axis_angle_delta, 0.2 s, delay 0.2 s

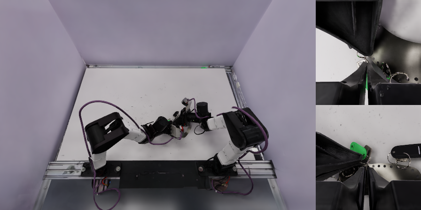R 272 -102 29, 32 85 -43, 70 -52 -50, 2. L 262 -70 27, 49 -70 -52, -77 -7 -64, 3. Camera -110 11 854, 52 -1 -86, -1 -100 0

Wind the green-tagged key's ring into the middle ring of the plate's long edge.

right position: 0.3 -0.1 0.0; rotation: -0.20 -0.81 -0.55 1.1; gripper: 0.0
left position: -0.1 0.1 -0.3; rotation: 0.71 0.61 -0.36 0.9; gripper: 0.0
